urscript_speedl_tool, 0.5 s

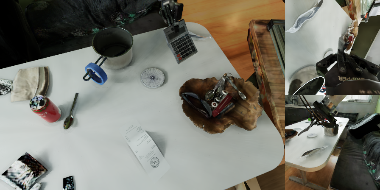R 124 519 554, 29 73 -61, 41 -67 -61, 11. Camera 680, -1 89 46, 100 1 0

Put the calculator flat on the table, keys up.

speedl(in_tool([0.031, -0.059, 0.101, -0.22, 0.00, 0.03]), a=5)
rq_move(254)
